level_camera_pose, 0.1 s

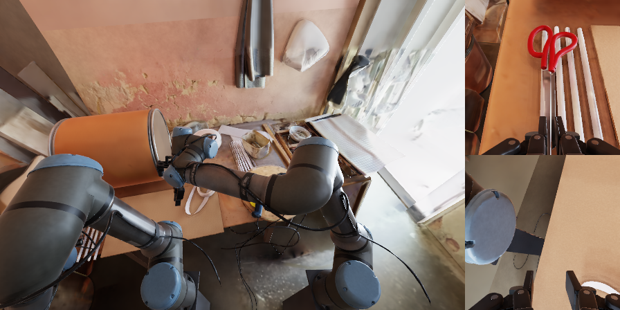R -252 719 412, -17 84 -52, -41 42 81, 38. L -708 860 304, -10 78 62, 98 -4 21, 11. Camera 911, -1 72 69, 100 1 0
R437680353483584448459542581038 L323715326490578562598496521011

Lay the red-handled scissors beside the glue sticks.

L315715320480575563595499532000
